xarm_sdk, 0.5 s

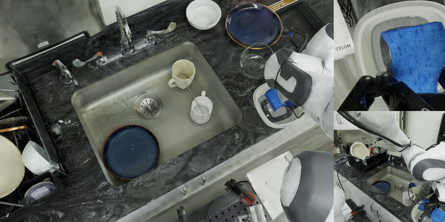R 356 -348 93, 0 0 -100, 96 -27 0, 64. Camera 154 196 999, 34 -17 -92, -45 -89 0
arm.set_servo_cartesian([355.7, -347.6, 93.0, -180.0, 0.0, 74.1])
arm.set_gripper_position(617)

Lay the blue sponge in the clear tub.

arm.set_servo_cartesian([353.5, -348.2, 43.6, -180.8, 0.9, 76.4])
arm.set_gripper_position(237)
